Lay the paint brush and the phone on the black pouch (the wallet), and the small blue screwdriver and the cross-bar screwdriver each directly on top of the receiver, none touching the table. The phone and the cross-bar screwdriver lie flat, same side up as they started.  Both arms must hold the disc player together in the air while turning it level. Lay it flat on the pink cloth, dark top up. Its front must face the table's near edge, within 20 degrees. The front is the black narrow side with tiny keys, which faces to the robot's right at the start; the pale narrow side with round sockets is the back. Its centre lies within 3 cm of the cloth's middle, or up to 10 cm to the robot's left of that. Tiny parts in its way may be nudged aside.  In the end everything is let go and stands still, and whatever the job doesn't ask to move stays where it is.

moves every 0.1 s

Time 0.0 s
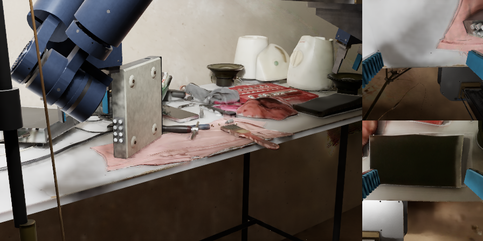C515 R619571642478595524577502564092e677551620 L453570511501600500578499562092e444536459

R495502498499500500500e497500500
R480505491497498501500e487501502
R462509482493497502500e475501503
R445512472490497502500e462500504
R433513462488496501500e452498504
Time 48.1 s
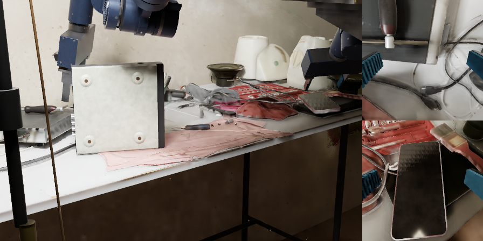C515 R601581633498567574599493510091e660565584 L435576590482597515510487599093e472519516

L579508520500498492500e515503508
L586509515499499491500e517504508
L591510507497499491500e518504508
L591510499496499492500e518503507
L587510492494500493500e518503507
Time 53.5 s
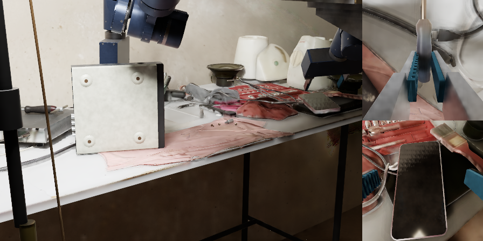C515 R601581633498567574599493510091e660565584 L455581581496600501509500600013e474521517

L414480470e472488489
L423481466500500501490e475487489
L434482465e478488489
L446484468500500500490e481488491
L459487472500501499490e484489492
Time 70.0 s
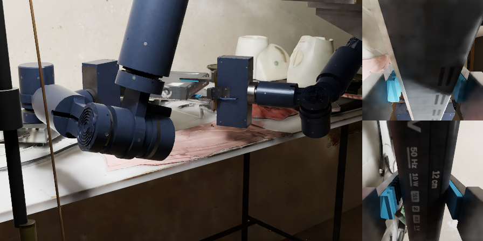C515 R500567570407500538500400501034e614545590 L476567569555501584500400501034e471558447

Re495495502
hold
hold
hold
R500499500501500500540
R500499500501500500540
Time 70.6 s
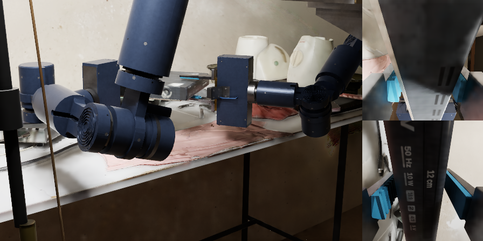C515 R500567570407500538500400500054e613544591 L476567568554501584501400501034e471558447

R500500500500500500540
R500500500500500500520
hold
hold
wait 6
R503500500e501500502
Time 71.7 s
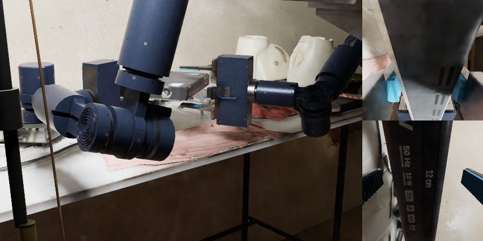C515 R500566570407500538500400500084e613544592 L476567568554501584501400501034e471558447

R512499499502499501500e504501508
R524499499503498502500e508502516
R535500501503497502500e511502523
R545500504503497502500e514501529
R553501510503498501500e517500531
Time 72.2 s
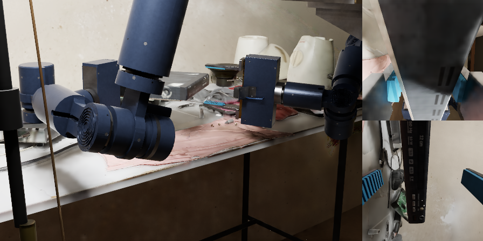C515 R517566570406495534504400496085e618544602 L476567568554501584501400501034e471558447

R558501515e519499533
R560499520500500500500e521498532
R557497523498501499500e521496530
R553496526497503498500e520496528
R545495525497504497500e518496522
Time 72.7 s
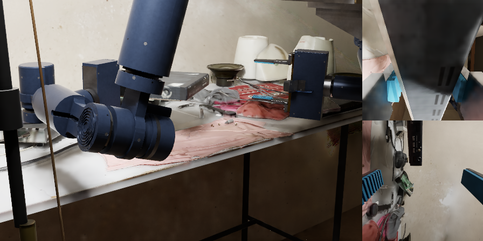C515 R547564581407497536502400498085e628543617 L476567568554501584501400501034e471558447

R534495520497503498500e514496517
R520497513498502499500e508497510
R507499506e503499503
hold
hold
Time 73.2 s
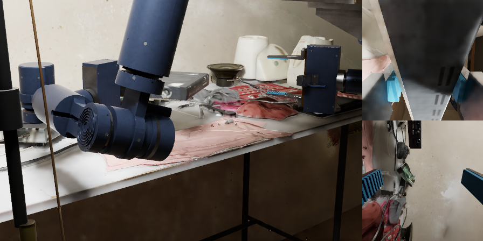C515 R554563586407500538500400500085e631542621 L476567568554501584501400501034e470557448

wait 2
L500502496498507502490
L499504492495513504490
L499503493494515505490
L500503494493515505490
L501504496493515505490
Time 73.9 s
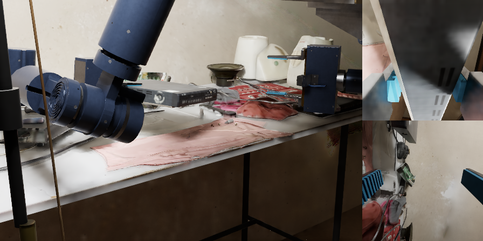C515 R554563586407500538500400500085e631542621 L476570565572514568509401511034e458549457

L503504497494516505490
L504504498494516505490
L505503499494515505490
L507503500494515505490
L508504500494515505490
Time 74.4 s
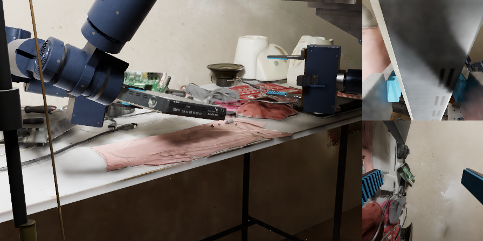C515 R554563586407500538500400500085e631542621 L478573563585526545520404518034e449537474

L508504497497509503490
L507505493
L508508490
L507508490
L507507491
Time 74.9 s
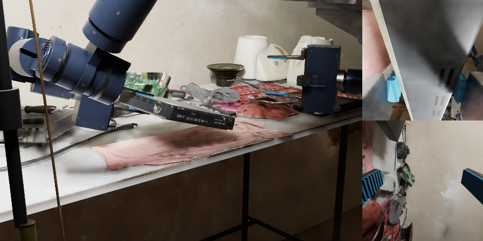C515 R554563586407500538500400500085e631542621 L483576560588529537524405518034e450537476

L507508491
L507508490
L507508490
L507508491
L507507491
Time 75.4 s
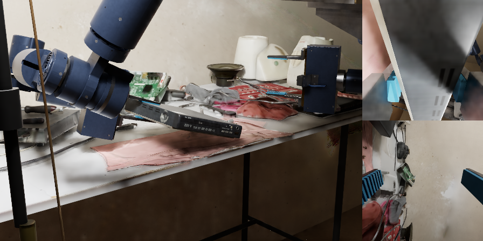C515 R554563586407500538500400500085e631542621 L487580555588529537524405518034e452542469

L504506494
L501505498
L500505500
L500505500
L500505500
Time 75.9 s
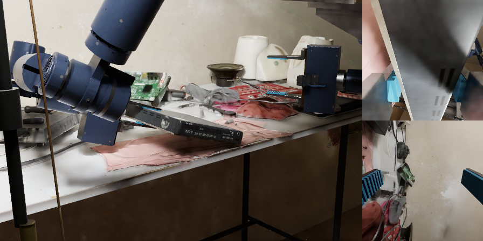C515 R554563586407500538500400500085e631542621 L487583554588529538524405519034e452543468

L500505500
L500502500500500500514
L500501500500500500509
L500501500500500500505
hold
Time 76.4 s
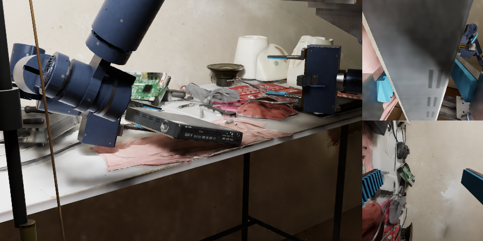C515 R554563586407500538500400500085e631542621 L487583554588529538523405519045e452543469

hold
hold
hold
L500502500498501504516
L500503500495500507516
L501503500495500506514
